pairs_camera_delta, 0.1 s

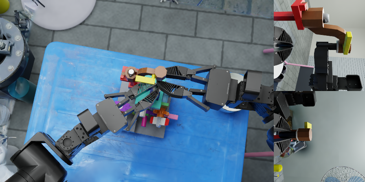R 57 -26 821, -98 -19 5, 20 -96 21, 14. L 40 -4 895, 83 -54 10, 55 82 -17, 8. Camera 1089, 0 -21 -98

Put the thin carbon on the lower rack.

R: position x=+0 y=+0 z=+0 rotation rx=+0.1 ry=-0.1 rz=+0.1 grip=-14 | L: position x=+0 y=+1 z=+5 grip=-8
